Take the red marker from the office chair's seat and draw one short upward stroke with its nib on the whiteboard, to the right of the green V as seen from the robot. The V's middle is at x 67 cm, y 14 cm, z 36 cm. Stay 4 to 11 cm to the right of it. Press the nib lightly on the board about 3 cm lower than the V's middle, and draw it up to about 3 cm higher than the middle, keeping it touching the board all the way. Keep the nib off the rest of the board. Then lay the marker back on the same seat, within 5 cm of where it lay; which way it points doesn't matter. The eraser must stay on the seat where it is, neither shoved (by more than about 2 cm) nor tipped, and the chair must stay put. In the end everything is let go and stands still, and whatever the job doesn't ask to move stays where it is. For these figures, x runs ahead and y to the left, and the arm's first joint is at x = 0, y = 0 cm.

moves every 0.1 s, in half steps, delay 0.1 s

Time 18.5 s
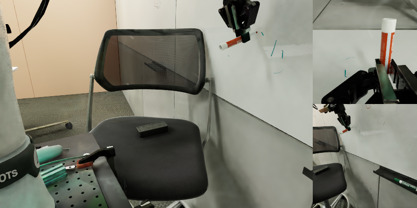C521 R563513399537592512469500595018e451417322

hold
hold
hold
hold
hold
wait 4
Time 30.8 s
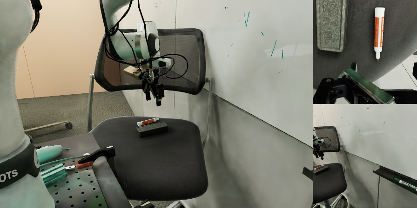C521 R499590471507600503446501584089e467454379

R479468486498498505500
R480466488498498505500
R483468489
R488474490
R494484492
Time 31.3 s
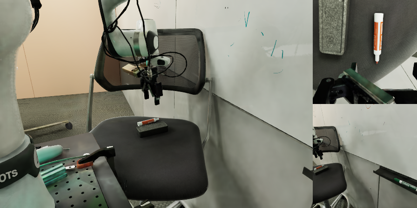C521 R497586470505600502446501584089e467452378

R497496495
R500504500
R501508502
R503506505
R502506508
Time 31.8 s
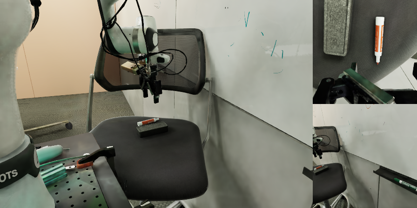C521 R496585469504600502445501583089e467450376

R502504508
R502504508
R502504508
R502504508
R502504508
R502504508
R502504508
R503502505
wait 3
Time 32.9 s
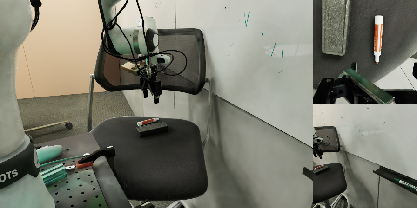C521 R497586470504600502445501584089e467451377

hold
hold
hold
hold
hold
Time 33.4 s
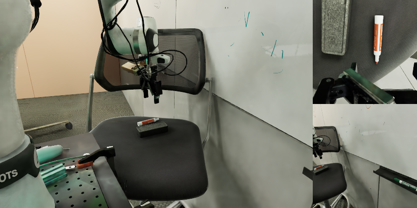C521 R497586470504600502445501584089e467451377

hold
hold
hold
hold
hold
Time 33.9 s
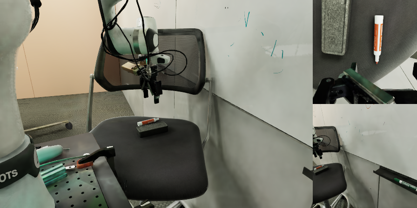C521 R497586470504600502445501584089e467451377

hold
hold
hold
hold
hold
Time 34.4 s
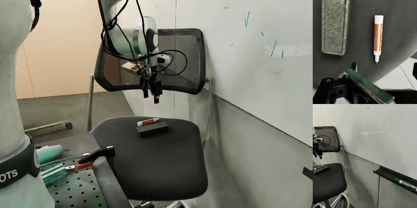C521 R497586470504600502445501584089e467451377

done
